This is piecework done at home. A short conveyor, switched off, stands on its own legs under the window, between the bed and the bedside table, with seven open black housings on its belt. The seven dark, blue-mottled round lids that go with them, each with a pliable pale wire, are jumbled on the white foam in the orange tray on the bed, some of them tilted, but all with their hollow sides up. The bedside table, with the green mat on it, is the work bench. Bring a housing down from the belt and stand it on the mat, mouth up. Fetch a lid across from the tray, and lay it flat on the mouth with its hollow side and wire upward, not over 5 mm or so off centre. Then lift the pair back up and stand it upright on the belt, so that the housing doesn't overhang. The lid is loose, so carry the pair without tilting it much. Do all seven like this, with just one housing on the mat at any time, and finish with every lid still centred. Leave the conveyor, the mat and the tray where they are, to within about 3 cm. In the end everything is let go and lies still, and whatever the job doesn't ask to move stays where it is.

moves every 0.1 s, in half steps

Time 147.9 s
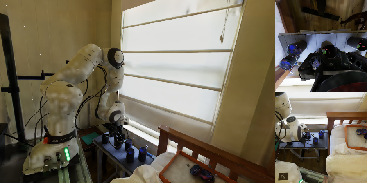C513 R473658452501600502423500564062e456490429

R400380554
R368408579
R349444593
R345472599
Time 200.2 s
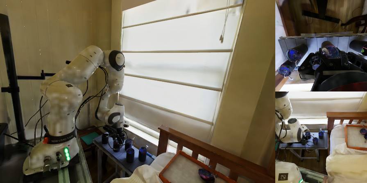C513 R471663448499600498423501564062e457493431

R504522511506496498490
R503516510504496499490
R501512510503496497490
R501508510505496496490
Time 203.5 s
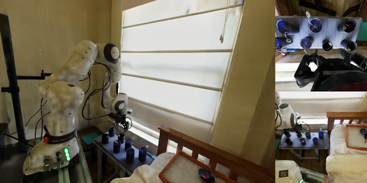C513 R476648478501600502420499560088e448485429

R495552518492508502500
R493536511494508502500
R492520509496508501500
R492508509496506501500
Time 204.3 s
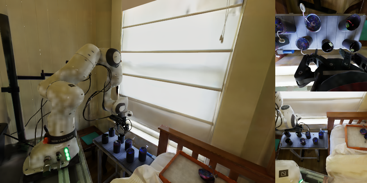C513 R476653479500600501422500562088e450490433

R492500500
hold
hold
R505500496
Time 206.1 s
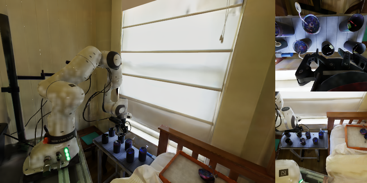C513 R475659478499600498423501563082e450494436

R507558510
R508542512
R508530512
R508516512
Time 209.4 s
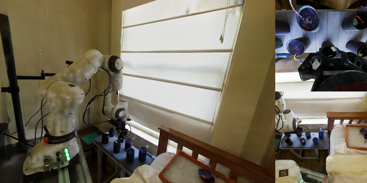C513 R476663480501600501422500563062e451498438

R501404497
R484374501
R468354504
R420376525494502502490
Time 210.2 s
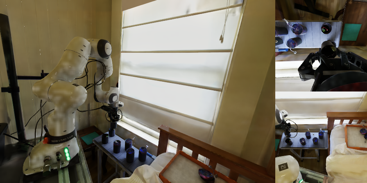C513 R451637493500600502421499561062e433479430

R346512576496504501490
R353516586496506501490
R355520594496506499490
R353524599494506500490
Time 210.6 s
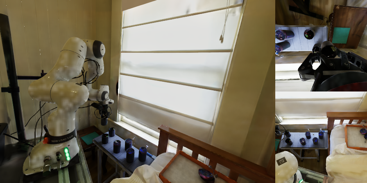C513 R426636503500600502421499561062e421480434

R350528602494506500490
R350540602496506499490
R352552603496506501490
R366590594496506501490
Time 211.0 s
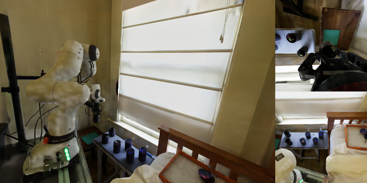C513 R402638516500600502421499561062e410487439

R379622588494506500490
R411662570494506500490
R436688558494506502490
R467694542496506501490
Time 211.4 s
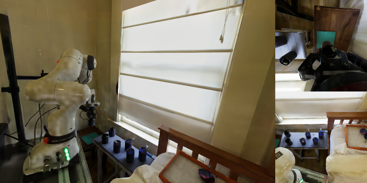C513 R388656522501600500421501561062e402503448

R484688536499506503490
R491662532501506502490
R493640532501506502490
R494614529501506504490
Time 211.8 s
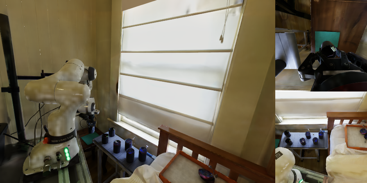C513 R387677523502600499420502561062e400521454

R494596529501506504490
R496580526501506504490
R496570522501508504490
R498560520501508504490
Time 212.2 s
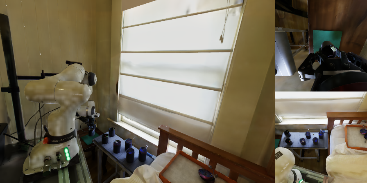C513 R387686525502600499420502561062e399531455

R498554515501508504490
R498548513501506504490
R500544513501506504490
R500540513501506504490
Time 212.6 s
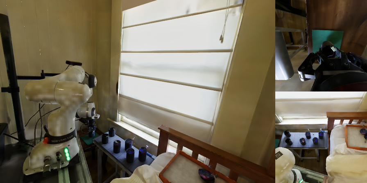C513 R387690525502600499421502561062e399535455

R499538511501506504490
R499534511501506504490
R501530510501506504490
R500526508501506504490
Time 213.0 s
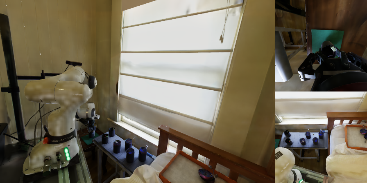C513 R387691525502600500421502561062e399536455

R500524508501506504490
R500524508499506504524
R500524508499506504524
R500522506499506504524
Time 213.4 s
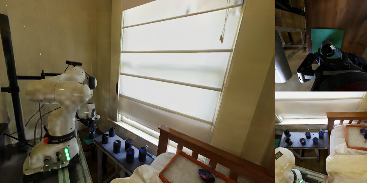C513 R387692526501600500421501561073e400538455

R497518503499506503517
R494512500499504503508
R493504498
R495498497
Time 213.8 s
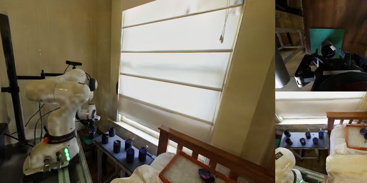C513 R387695527500600500422500563086e401541455

R499496498
R501494497
R503496495
R503496495
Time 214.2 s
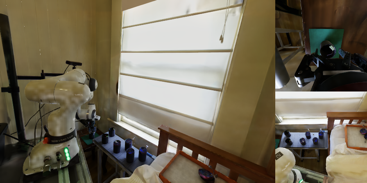C513 R387695527500600500423500563086e401541455

R503496495
R503496495
R501496497
R501496497
R501496497
R502496499
R502496499
R501496497
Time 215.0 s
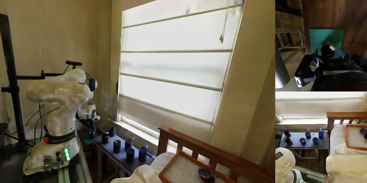C513 R387695527500600500423500563086e401540455

R501498497
R501498497
R501498497
R501500497
R501500497
R501500497
R501498497
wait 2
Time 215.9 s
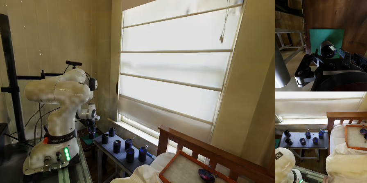C513 R387694526500600499423500563086e401540455

hold
hold
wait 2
R500480500
R501460502
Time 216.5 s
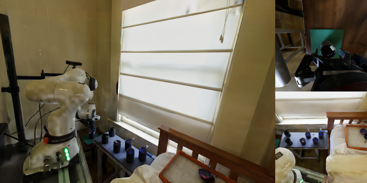C513 R387693526500600499423500563086e401538455

R501424502
R500398500
R504364492
R508342485
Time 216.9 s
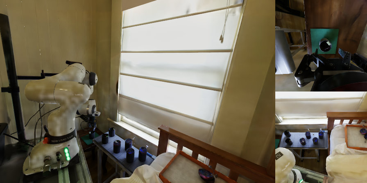C513 R387680529499600501423499563086e401526454

R524328463
R540320446
R569334418
R592352398
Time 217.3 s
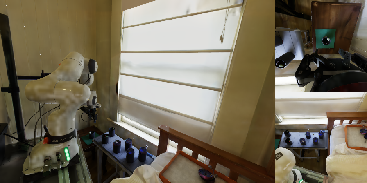C513 R392656524500600501423500564086e404504449

R615384378
R627410370
R633434368
R631448371
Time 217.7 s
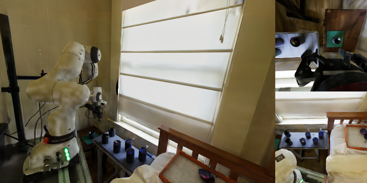C513 R412643505500600497424502565086e414486439

R631456375506498500500
R629456382506498500500
R628454387506496500495
R629452390506496498495
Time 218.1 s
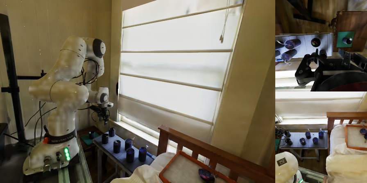C513 R433639485499600496425502566082e425477430

R630452394508496498500
R631452396508496498500
R632454398508496500500
R634454399508496498500
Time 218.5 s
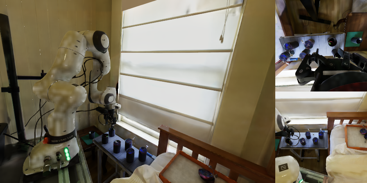C513 R453634466499600496425502567081e434470419

R637454401508496498500
R637454401508496498500
R639456402508496498500
R641456401507496496500
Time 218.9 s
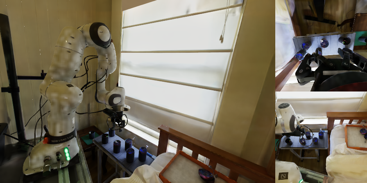C513 R473629448498600498426500567081e441465406

R641456401505496496495
R640456399503498497495
R642458399
R646458398
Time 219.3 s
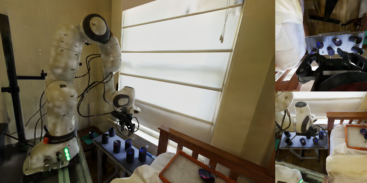C513 R492624430499600499427500568076e445463395

R653460400
R658460402
R662462401501498497500
R662466401
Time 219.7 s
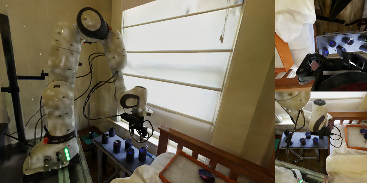C513 R512618412499600499427500568076e448462388

R663468399501500496500
R667474397
R668480395498498494500
R672486394496498495500
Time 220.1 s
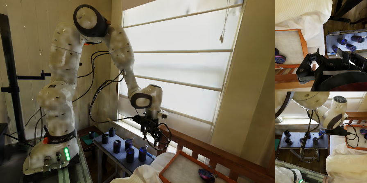C513 R532612394501600499428501569076e452463383

R673490391496498495500
R675492391
R677494390497498497500
R680494387497498497500
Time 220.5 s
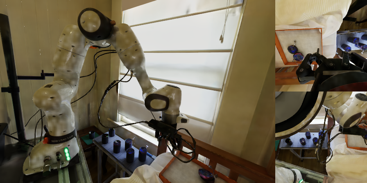C513 R552608376503600498429504570076e460468380

R679498387496498495500
R675500391496498495500
R665508398
R657514407
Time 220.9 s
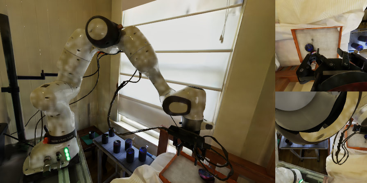C513 R571606359505600496429506570076e470476376

R643526420
R633536429
R613550446
R598560459
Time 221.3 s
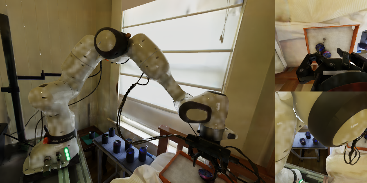C513 R584609348505600496429507570076e479485372

R578560475
R563556488
R549538497
R542524501
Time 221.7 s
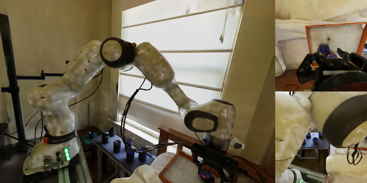C513 R589615345504600495429506570076e484492371

R539512503
R534506502
R532506501
R530508501
